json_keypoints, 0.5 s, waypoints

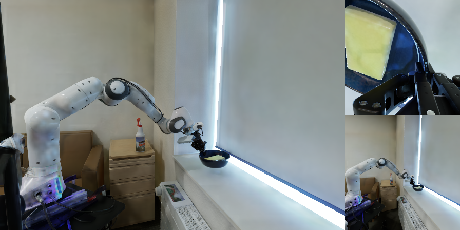R 673 -518 142, 27 -43 -86, 42 86 -30, 9. Camera -390 -822 528, 88 45 -12, 45 -89 2
{"arm": {"points": [640.4, -466.7, 245.8, 666.5, -530.7, 146.7, 678.7, -505.5, 137.9]}}

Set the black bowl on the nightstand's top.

{"arm": {"points": [558.0, -237.2, 259.9, 596.9, -287.4, 157.5, 600.8, -268.6, 151.8]}}
